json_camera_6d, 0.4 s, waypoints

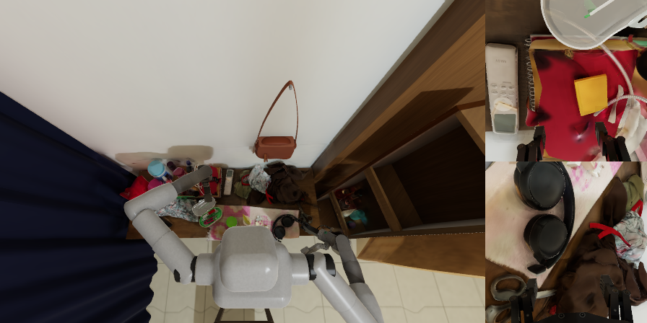R 323 354 1156, -53 -15 83, -55 -68 -47, 72. L -197 124 1254, -2 26 97, -99 10 -4, 56. Camera 1323, -2 -37 -93
{"right": {"position": [0.323, 0.354, 1.156], "rotation": [-0.640, 0.714, -0.283, -0.554, -0.684, -0.474], "gripper": 0.072}, "left": {"position": [-0.197, 0.124, 1.254], "rotation": [0.105, 0.961, -0.257, -0.994, 0.097, -0.043], "gripper": 0.056}}

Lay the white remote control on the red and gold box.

{"right": {"position": [0.323, 0.354, 1.156], "rotation": [-0.641, 0.714, -0.281, -0.554, -0.684, -0.474], "gripper": 0.072}, "left": {"position": [-0.086, 0.075, 1.279], "rotation": [-0.107, 0.957, -0.269, -0.994, -0.093, 0.064], "gripper": 0.057}}
